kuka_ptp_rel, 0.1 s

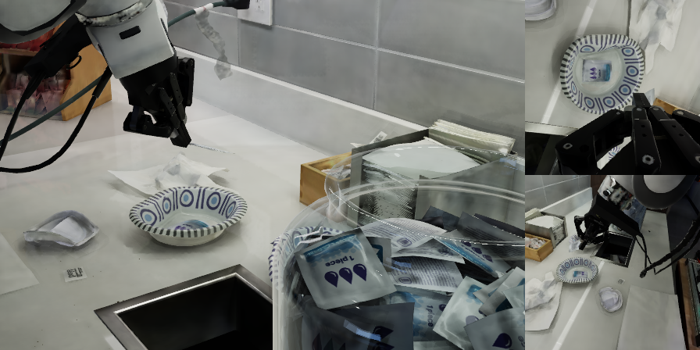R joints 13 1 7 -140 29 170 52, 565 192 139, 42 26 -87, 75 44 50, 2. Camera 228 -569 406, 48 80 -36, 86 -52 0

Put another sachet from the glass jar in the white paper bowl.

PTP_REL {A1 -0.08, A2 0.95, A3 0.63, A4 0.15, A5 1.41, A6 1.03, A7 -1.07}
GRIP(0.5)
